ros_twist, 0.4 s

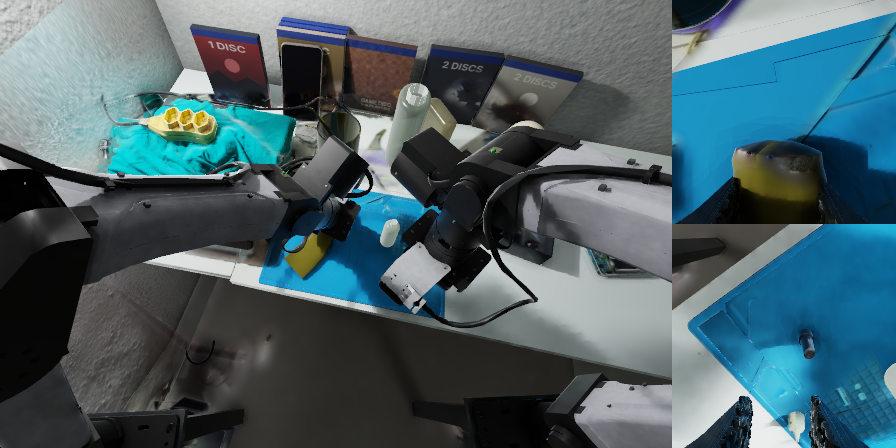R 216 -159 75, 0 -1 -100, 75 66 -1, 30. L 353 -23 19, 46 -26 -85, -50 -87 0, 30. Camera 48 -1 549, 47 -3 -88, -4 -100 2

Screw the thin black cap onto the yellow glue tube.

right_twist: {linear: {x: 0.000, y: 0.000, z: 0.000}, angular: {x: 0.00, y: 0.00, z: 0.00}}
right_gripper: {position: 0.029}
left_twist: {linear: {x: -0.005, y: 0.007, z: 0.122}, angular: {x: -0.11, y: -0.10, z: -0.09}}
left_gripper: {position: 0.000}
